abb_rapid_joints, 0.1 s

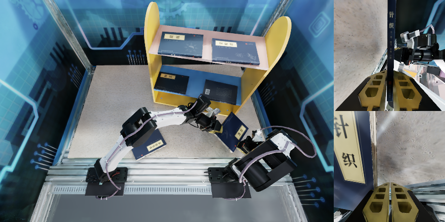R joints -57 70 33 -63 -25 -22, 126 -372 49, 27 35 -90, -55 -71 -44, 0. L joints -58 136 102 -4 51 -59, 194 -265 108, -41 -82 -40, -18 -35 92, 9. Camera -113 1 849, 50 0 -86, 0 -100 -1
T_ROB_R: MoveAbsJ [-57.2,70.2,33.5,-62.6,-24.6,-21.6], vmax, fine, tool0;
T_ROB_R: g_MoveTo 0.0;
T_ROB_L: MoveAbsJ [-58.4,135.8,102.0,-3.6,51.2,-59.1], vmax, fine, tool0;
T_ROB_L: g_MoveTo 9.2;

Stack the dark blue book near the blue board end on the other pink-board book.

T_ROB_L: MoveAbsJ [-57.6,125.3,87.7,-1.2,46.4,-49.4], vmax, fine, tool0;
T_ROB_L: g_MoveTo 0.0;
